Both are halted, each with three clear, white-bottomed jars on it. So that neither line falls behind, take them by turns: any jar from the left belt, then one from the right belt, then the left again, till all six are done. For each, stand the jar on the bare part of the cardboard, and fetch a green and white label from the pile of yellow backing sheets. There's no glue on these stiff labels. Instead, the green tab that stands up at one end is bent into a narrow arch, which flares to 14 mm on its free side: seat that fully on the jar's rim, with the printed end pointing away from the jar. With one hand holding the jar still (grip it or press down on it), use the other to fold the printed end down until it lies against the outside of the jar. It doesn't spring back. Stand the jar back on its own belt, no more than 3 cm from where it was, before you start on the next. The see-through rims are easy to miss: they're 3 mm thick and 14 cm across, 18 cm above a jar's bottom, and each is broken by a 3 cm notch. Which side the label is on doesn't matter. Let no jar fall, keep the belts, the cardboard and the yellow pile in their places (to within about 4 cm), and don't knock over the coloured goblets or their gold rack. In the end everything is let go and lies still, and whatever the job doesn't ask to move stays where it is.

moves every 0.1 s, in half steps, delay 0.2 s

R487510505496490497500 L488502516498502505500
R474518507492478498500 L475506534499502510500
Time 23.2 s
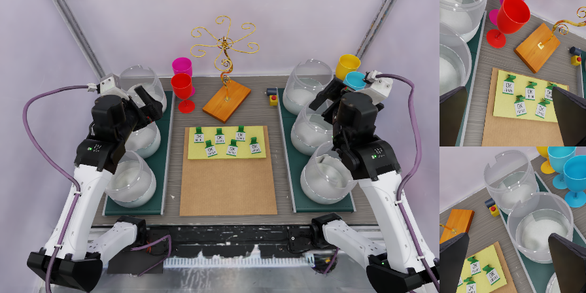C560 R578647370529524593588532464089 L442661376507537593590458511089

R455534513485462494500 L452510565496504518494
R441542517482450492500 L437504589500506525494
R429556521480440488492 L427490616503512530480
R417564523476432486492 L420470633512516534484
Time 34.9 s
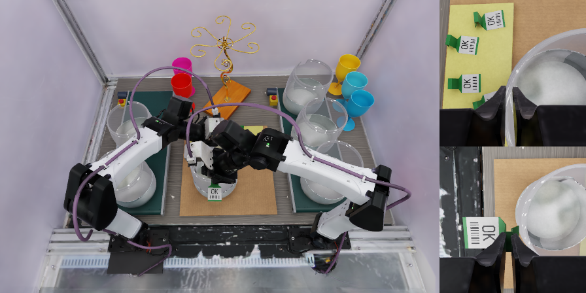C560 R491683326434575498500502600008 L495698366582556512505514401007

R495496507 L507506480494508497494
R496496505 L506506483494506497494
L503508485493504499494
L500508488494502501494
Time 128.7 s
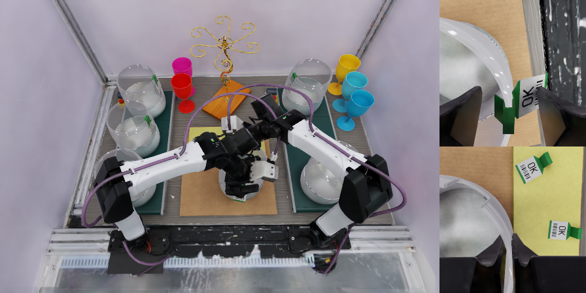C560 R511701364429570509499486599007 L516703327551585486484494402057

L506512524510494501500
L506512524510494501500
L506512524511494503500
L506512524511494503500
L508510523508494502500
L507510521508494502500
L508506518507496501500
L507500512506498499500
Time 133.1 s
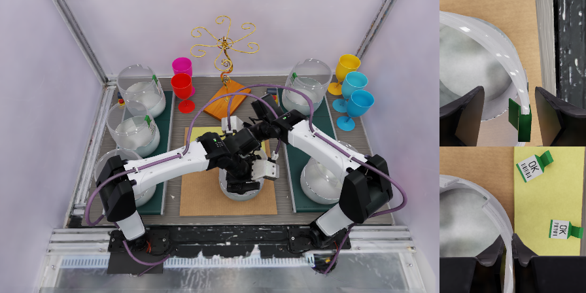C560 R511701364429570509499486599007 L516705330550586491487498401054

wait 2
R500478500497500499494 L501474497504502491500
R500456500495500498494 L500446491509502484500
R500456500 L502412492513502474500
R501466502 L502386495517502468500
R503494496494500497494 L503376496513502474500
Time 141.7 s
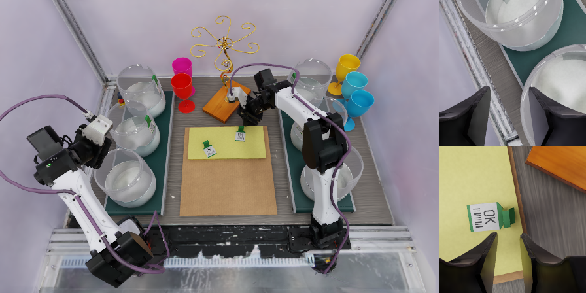C560 R519721404439578514517496598027 L405680354516560578583535456041

R486516492496490497500
R488516491495492498500
R488516491495492498500
R488516491495492498500
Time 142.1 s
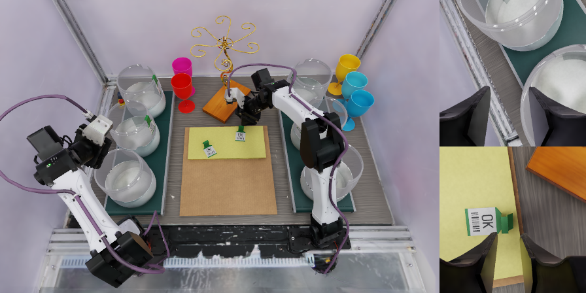C560 R518721405438578513514494599027 L405680354516560578583535456041

R488516491495494498500
R491512491496496497500
R495506496
hold
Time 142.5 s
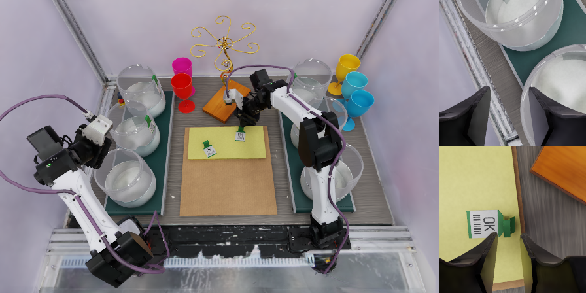C560 R517723404439578510511496599027 L405680354516560578583535456041

R502496504
R502498504
R504500503
hold
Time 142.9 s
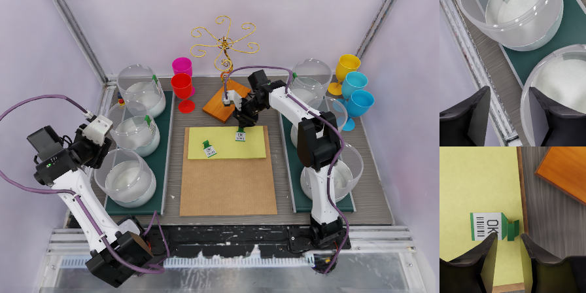C560 R516723403439579509510497599027 L405680354516560578583535456041

R504500503
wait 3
R502510504497500499500 L498512496495500498500
R498520505495498498500 L500526491490500494500
R498532505492498498500 L500548491483500486500
R498542501489498497500 L501568493476500481500
R502540495489498497500 L501576497474502478500
R501530493494500497500 L502580499471504477500
R500512496 L502560499480504484500
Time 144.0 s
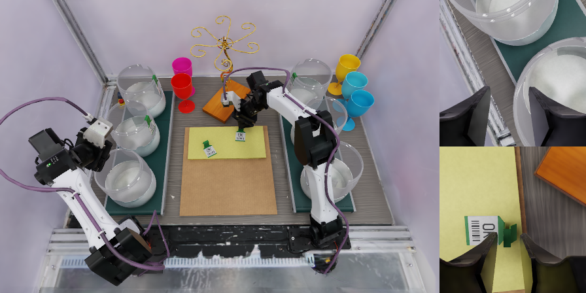C560 R515728404440580506509499600027 L405685353518565574585528455041

L504540498491504491500
L504514498
hold
L500496504
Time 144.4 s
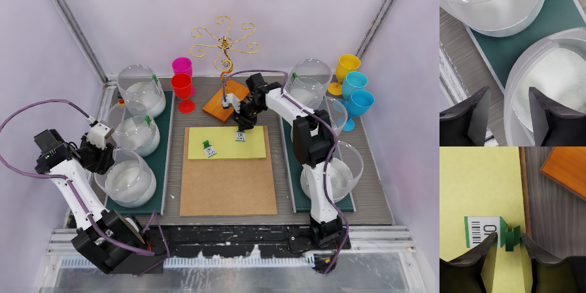C560 R516730404440580505509501600027 L405695353525571566587514452041

L500494504
L500494504
L500494504
L500496504
R502504499 L500496504
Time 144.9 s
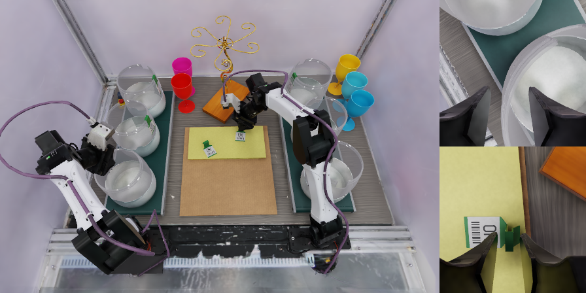C560 R515730404440580505509501600027 L405696352525571566586514452041

L500498504
hold
R502500499500500500473 L499498503500500500460
R502500499500500500473 L500500500500500500460
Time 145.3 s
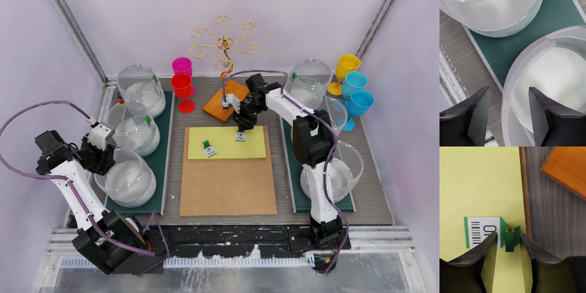C560 R516730404440580505509501600027 L405696353526570566586515451041

R500500500500500500483 L500500500499498498473
R500498500500500500493 L500500500499498498494
R500498500500500500493 L500500500499498498494
R502498499500500500493 L500500500499498498494
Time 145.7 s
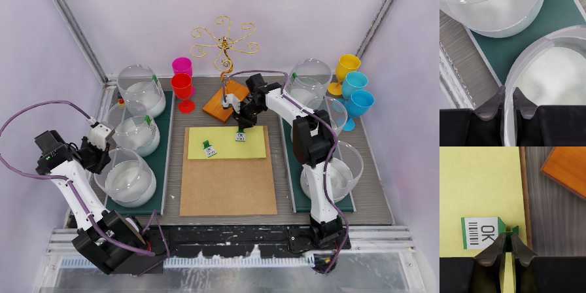C560 R516730404440580505509501600008 L405695353526570566586515451007

R500482500504500503493 L512484493495504496494
R500464500506500503493 L524470485491508491494
R501448481507498505493 L534438491492514493494
R499430462510496506493 L541410500494516494494
R499410436510494506493 L560394517500520500494
R495394425514494508493 L578396526503520501494
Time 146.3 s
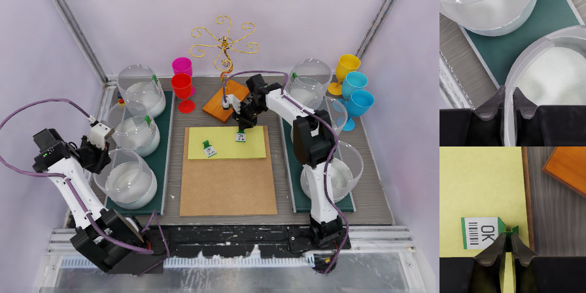C560 R516730402441580504509502600008 L406692352529572563585512448007

R488392411512492509493 L608420523500522500494
R486402396508490507493 L622440519497520499494
R485410385504492507493 L632460516497520499494
R488418374498492505493 L632464521502518499494
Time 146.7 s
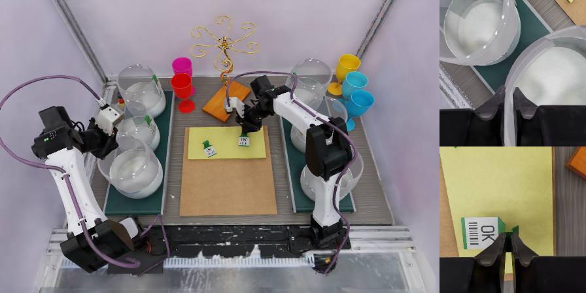C560 R518718390439579506507498600008 L419679357538570560574516435007

R492420365496494505493 L634464527507516501494
R494420360495494503493 L637464534512516500494
R494424357492494502493 L644466537513518499494
R496428356491494500493 L647468543514518497494
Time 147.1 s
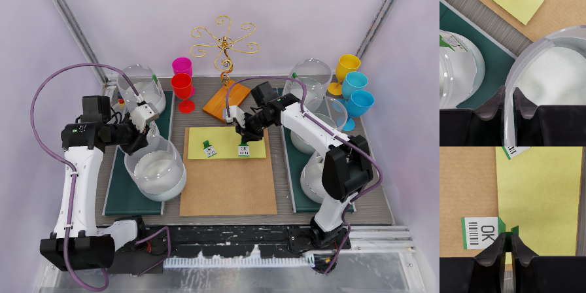C560 R516706372437577504501495600008 L443678357550573547559511420007

R496434361490496499493 L642470547516518496494
R500440363489496497493 L643466552519518494494
R498444368488498495493 L637472550522518490494
R497446374490498494493 L632480549524520489494
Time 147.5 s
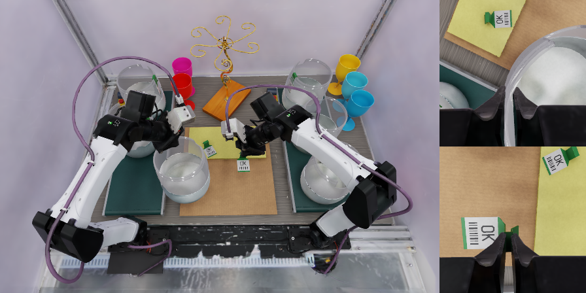C560 R513693351434575500494495600008 L467681358557575535543510410007

R492452386490500494493 L613500543523520487494
R489452397492500493493 L596516538521520488494
R478452419494502497493 L573536533517518489494
R470448437497504499493 L556558524512520493494
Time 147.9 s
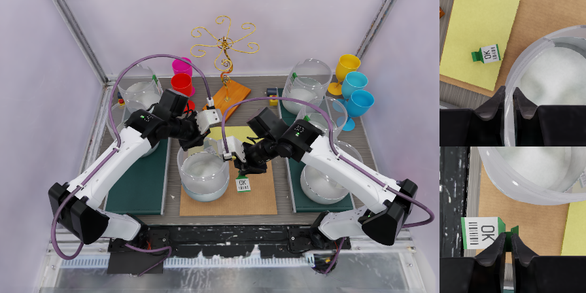C560 R511685331435576493488499599008 L485685361562574528529511405007

R458454461501504502493 L541556516511518494494
R452462479502504504493 L535542515510516492494
R443478504502502504493 L533518514513512491494
R437494523504500503493 L531504515514510488494
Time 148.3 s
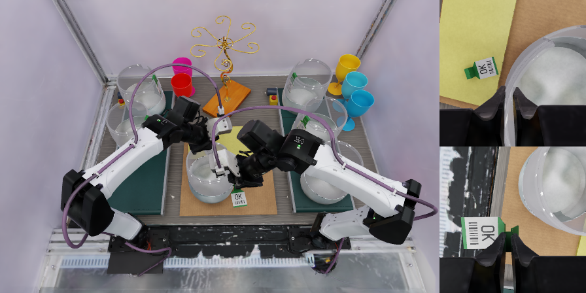C560 R506679320436576489484500599008 L490697362562575523523511403007

R436508537505500504493 L527504512512508489494
R437512544507498508493 L523508508509506491494
R448508542510496510493 L519506506508506493494
R457504537511496512493 L516504505506506494494
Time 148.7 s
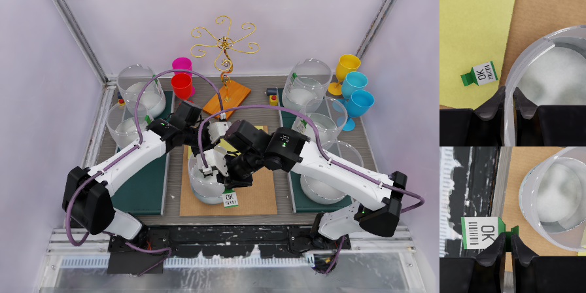C560 R500681321437577488483502599008 L491701363564573523520512403007

R468496529509496513493 L514504504505504497494
R476494522508498510493 L514504504505504497494
R482498517504498507493 L514504504505504497494
R486500512 L514504504505504497494
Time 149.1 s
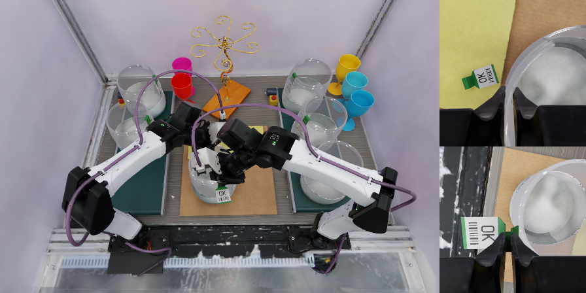C560 R495682324435575489482498598008 L492701363565572523520513403007

R488500511 L511504503504504498494
R488500511 L510504501
R489502508 L507504501
R491500505 L505504502
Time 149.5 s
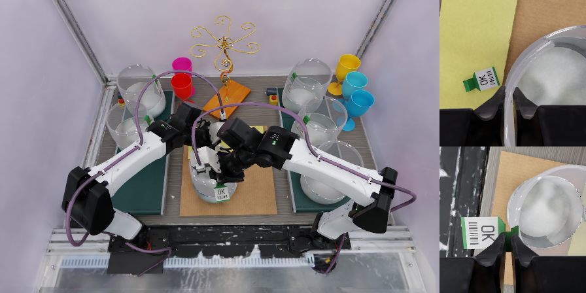C560 R494682325434575490481497598008 L492701363566571524520514403007

R494496501 L503504501
R497494499 L503504501
R500496500 L501504502
R500496500 L501504502
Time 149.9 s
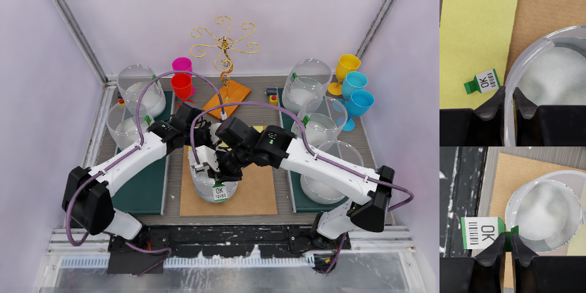C560 R493683326434574490481497598008 L493701363567571524519515403007

R500496500 L501504502
R500496500
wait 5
R500504504499502498493 L502502499
R499510510 L502502499
R496520509496502493493
R496532509495502491493
R493538508494502489493
R495536507494502489493
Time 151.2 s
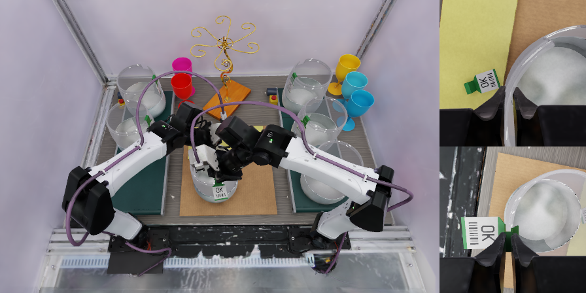C560 R493684327434575489481498598008 L493701363567571524519515403007

R498530508495502491493
R498528505495502491493
R501526502496502493493
R503524501496500493493
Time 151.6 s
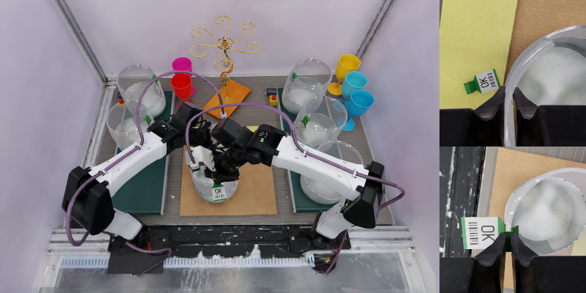C560 R492688328438577488482501598008 L493701363567571524519515403007

R502526499495500491493
R504532498495500491493
R504530498495500491493
R506524499498500492493
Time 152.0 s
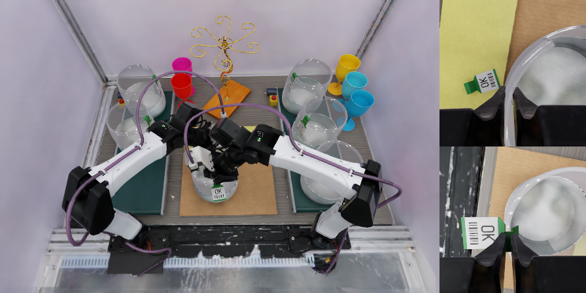C560 R492690328439578487482502598008 L493701363567571524519515403007

R506520499499502494493
R506520499499502494493
R506520499499502494493
R506520499499502494493
R506520499499502494493
R504516500499500494493
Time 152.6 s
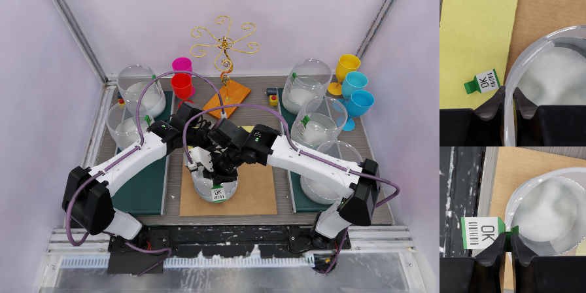C560 R492691328440578486482503598008 L493701363567571524519515403007

R504510500
R504504500
R504502500
R504502500
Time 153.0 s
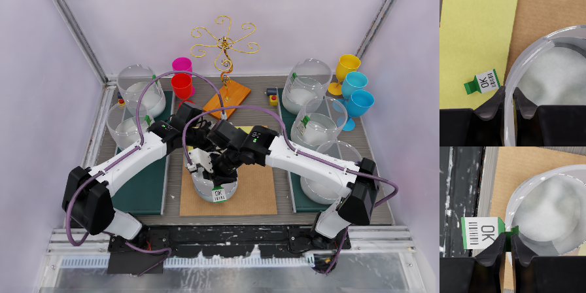C560 R492693328441579485482504598008 L493701363567571524519515403007

R504502500
R504502500
R504502500
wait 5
R502500499499500498540
R502500499499500498540
R502500499500500500540
R493492499500500504517
R489488501502500508512
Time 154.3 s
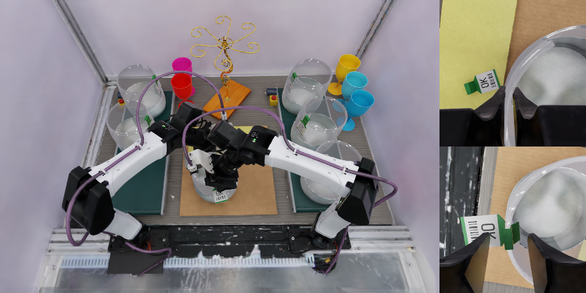C560 R493694328444581486483505598046 L493701363567571523518515403007

R489488501502500508506
R489488501502500508500
R491488500501500506500
R493490499501500506500
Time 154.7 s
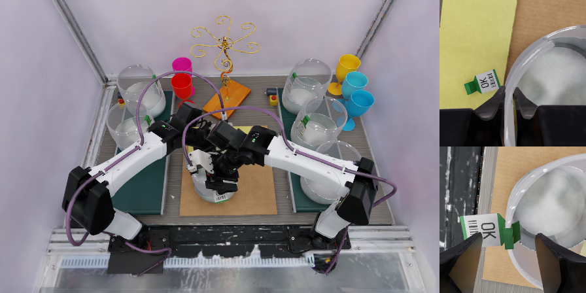C560 R493695328444582486483505598060 L493701363567571523518515403007

R493514492497496499500
R494540485493494492500
R498562488492494486500
R500584488491496480500
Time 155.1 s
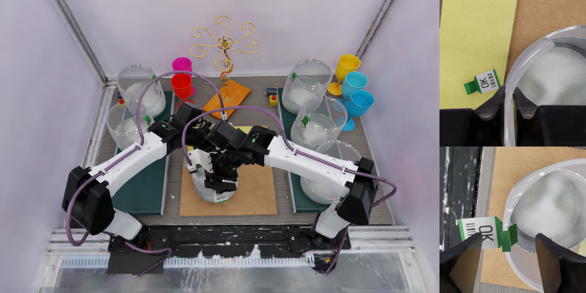C560 R492694328443581487483504598060 L493701363567571523518515403007

R501584497500500479500
R501574506513502482500
R503554514513504486495
R506536519509506488495 L496502502497494499494
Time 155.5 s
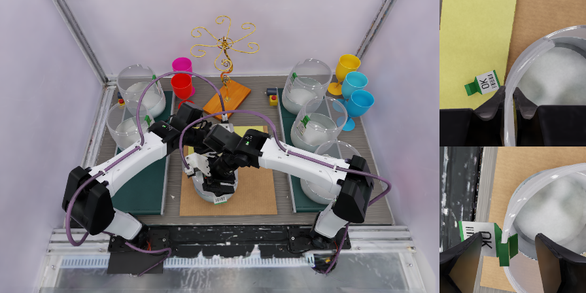C560 R491700328445582485482506598060 L494701363567571523516516403007

R508528518503506489500 L496502502496494500494
R508526518504506491500 L496502502496494500494
R507526517504504491500 L496502502496494500494
R507526517504504491500 L496502502496494500494
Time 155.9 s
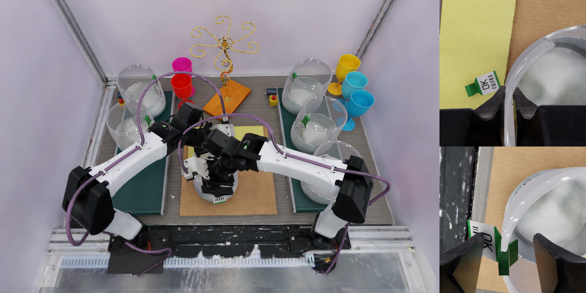C560 R491702327446583487481503598056 L494701363567571523516516403007

R507526517504504491500 L496502502496494500494
R507526517501504490500 L496502502496494500494
R506524515502504492500 L496502502496494500494
R506522515502504492500 L496502502496494500494
R508516510503504494500 L496502502496494500494
R508510507502502495500 L496502502496494500494
R508506502 L496502502496494500494
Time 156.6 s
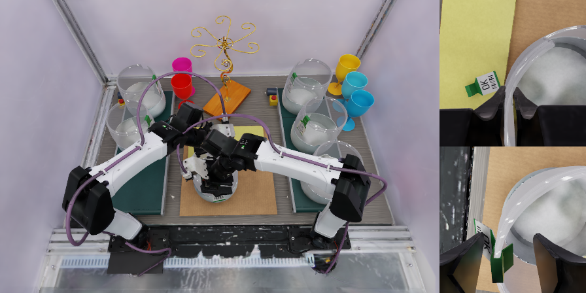C560 R491704329448584488482503598056 L494701363567570523516516403007

R508504502 L496502502496494500494
R507504501 L496502502496494500494
R507504501 L496502502496494500494
R507504501 L496502502496494500494
R507502501 L495502503496494500494
R506502499 L494502501496494500494
R506502499 L494502501496494500494
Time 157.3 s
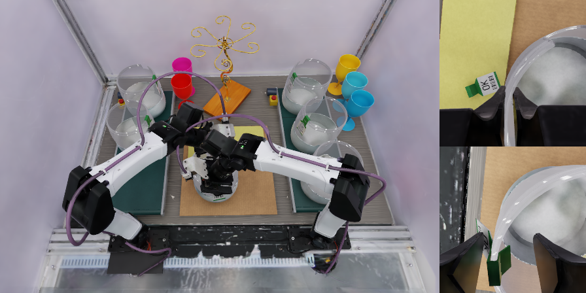C560 R491705329448585489483503599056 L494701363567570523516517403007

R505502497 L494502501496494500494
R504502498 L494502501496494500494
L496502500496494500494
R502500499500500500460 L496502500496494500494
R502498499500500500460 L496502497496496500494
R496496500501500502468 L495502496
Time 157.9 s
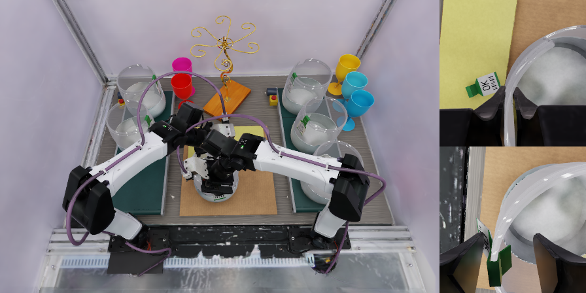C560 R492705329450586489484503599051 L494701364567570523517516403007

R489490504503500505495 L496502493
R490490503 L496502493
R490490503 L498502492
R490490503 L498502492
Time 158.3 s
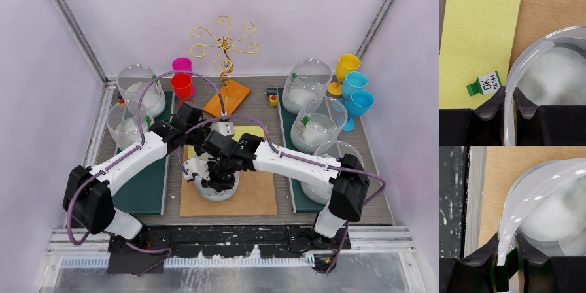C560 R493706329451586488483504598018 L494701364567570525519516403007

R490492503501500506537 L498502492
R490492503501500506537 L496502493
R491492500500500504529 L496502493
R491492487496496505500 L496502493
R490492482494496506500 L498502492
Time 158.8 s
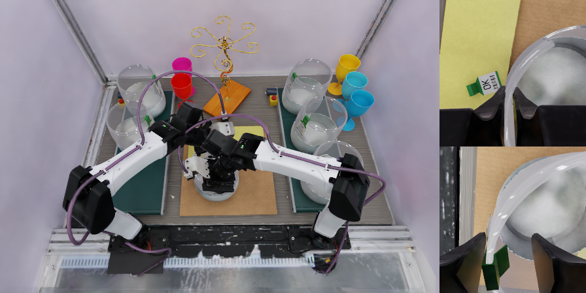C560 R493706332451587493485500599053 L494701364567570525519516403007

R490492482494496506500 L498502492
R491492484494496506500 L499502494
R494492485495496503500 L497502495
R496494489495498503500 L497502495
R497494490 L497502495
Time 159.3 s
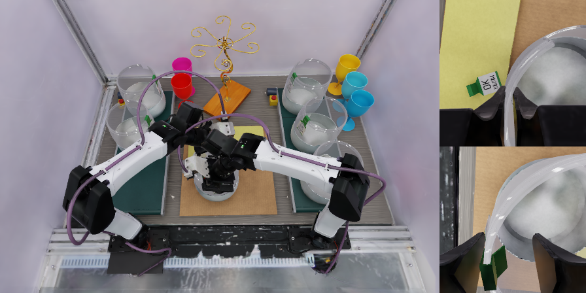C560 R492706332450586492485501599054 L494701364567570524519516403007

R499494494 L497502495
R500496496 L497502495
R501496497 L497502495
L498500496
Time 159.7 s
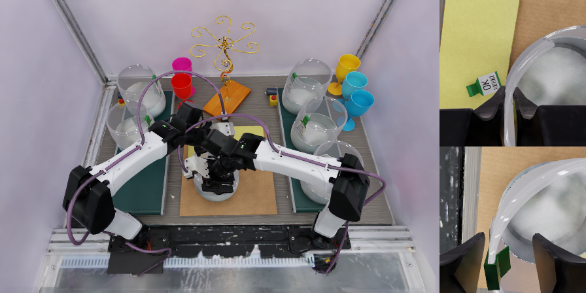C560 R492706330450586490484502599054 L494701364567570524518516403007

L498500496
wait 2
R503472496506498506500 L499478498
R502446492510496515500 L499456498
R502412492515498524500 L500456500
R503384496520498532500 L504458507
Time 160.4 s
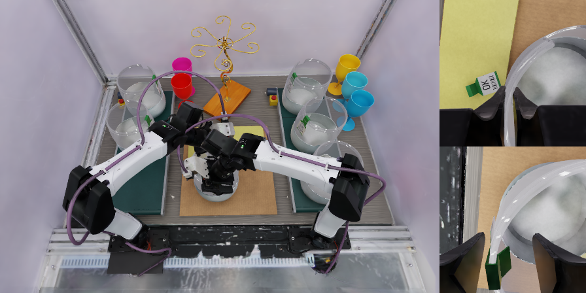C560 R492705330449585490484502599054 L493701363567571522517515403007

R501374502513500525500 L513458523512496493494
R502378504508500514500 L517456534518496490494
R520376498504508503500 L504444528515490494494
R544380489500514496500 L490432519509482500494
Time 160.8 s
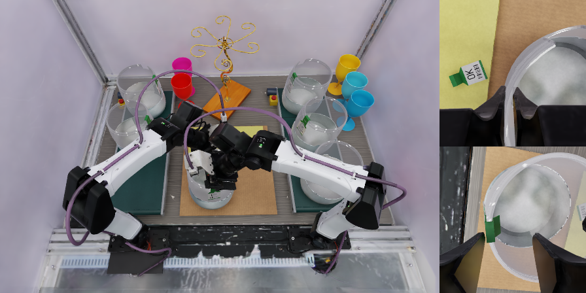C560 R491687329437577496484492598054 L491701359564575516516507402007

R573406492495522491500 L475398521511478499494
R591426500494530489500 L463368527516476496494
R615458519494536489500 L439354534523474492494
R631470535495542491500 L416348537528472489494
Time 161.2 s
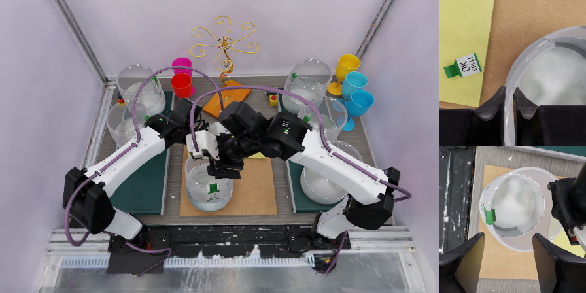C560 R494664328430572500488488599054 L489697357561578514520503402007

R649490555502544495495 L387370535529470491494
R656506563505542497495 L374390528530474493494
R658534564507540496493 L362428519527476494494
R654550564508534493500 L354454512523478496494
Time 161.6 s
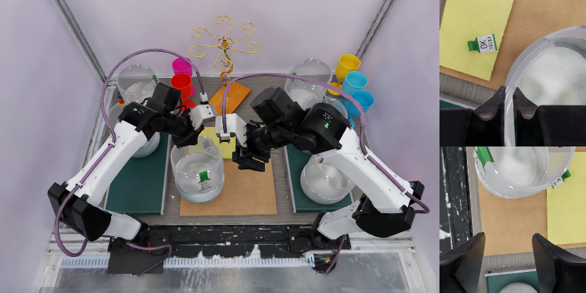C560 R512656333431572513508490599052 L476681360560576526534505406007

R644558562509530491495 L350468505524476498494
R638558564510528490500 L349480499522476499494
R636558560511528487495 L351486495522474502494
R636556556510526485500 L354484496521472505494
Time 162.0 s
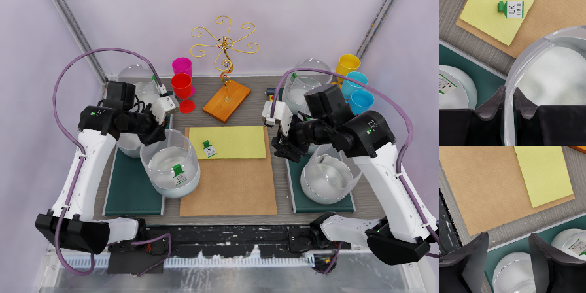C560 R538660343438571533533485593046 L452675360554574540552507415007

R635548554513526486500 L360490499524472507494
R635544551511526487500 L364496502525470509494
R635544547512524489500 L374520499524470510494
R635540547513522491500 L380540498520470512494
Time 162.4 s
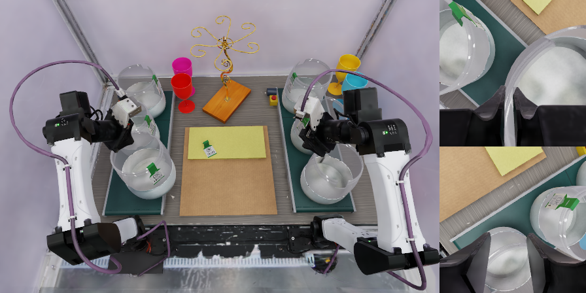C560 R561666351451572550552479583042 L427675358543573553571508430007

R628542542515518494500 L405562497517476511494
R622546540515514499500 L422568504516480512494
R603552534516510500500 L441554517519488514494
R590554531515506503500 L452536524521492518494
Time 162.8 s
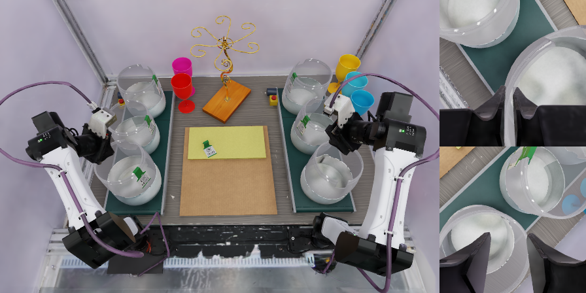C560 R583671356465570562566472569042 L411685353533574559584506446007

R561546524515502503500 L463524527521496518494
R542538518514500504500 L472524524520500516494
R522528515509498504500 L478512521518500515494
R511520512506496503500 L478502521517500514494
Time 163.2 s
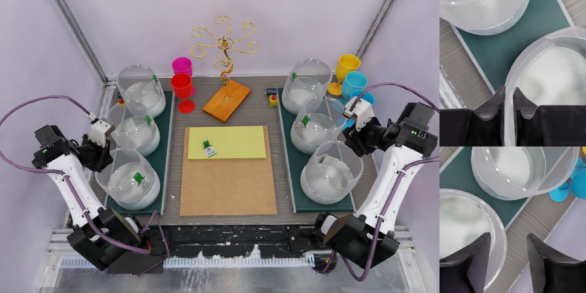C560 R597677358470567568573470562042 L408694351530574561587506451007

R505514509504496503500 L479494523517502514494
R504516507 L479496523514502513494
R505518504 L478496521514502513494
R505518504 L479496520514500513494
